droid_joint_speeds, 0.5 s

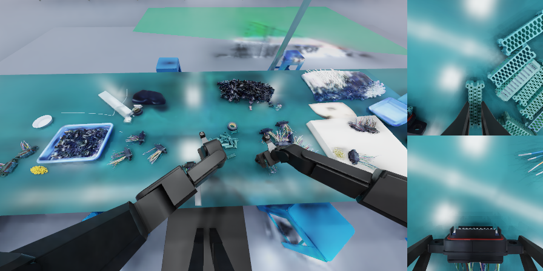R joints -14 54 57 -96 -54 -14 47, 425 -303 35, 23 12 -97, 40 -92 -2, 93. L joints 15 4 -53 76 12 76 -75, 444 4 24, 18 9 -98, 40 -92 -1, 12. Torso joints 33. Base. Camera 219 25 628, 50 0 -87, 0 -100 0

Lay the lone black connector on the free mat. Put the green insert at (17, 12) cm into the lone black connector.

[-0.01, 0.14, -0.07, -0.45, 0.11, 0.10, -0.30, 0.49, 0.02, -0.31, 0.13, 0.63, 0.26, -0.36, -0.19, 1.00, 0.000, 0.000, 0.000, 0.000]
